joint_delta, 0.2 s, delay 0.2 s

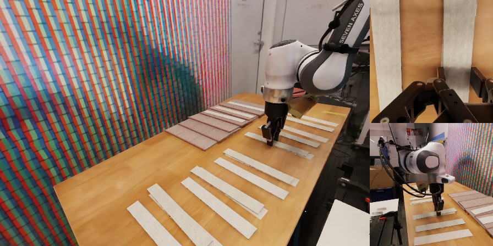R joints -8 19 14 -145 -27 162 31, 438 61 13, 0 -7 -100, 0 100 -7, 33. Camera 187 673 396, 71 -56 -43, -65 -76 -9

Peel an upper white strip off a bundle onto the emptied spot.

R462430549479571451447467
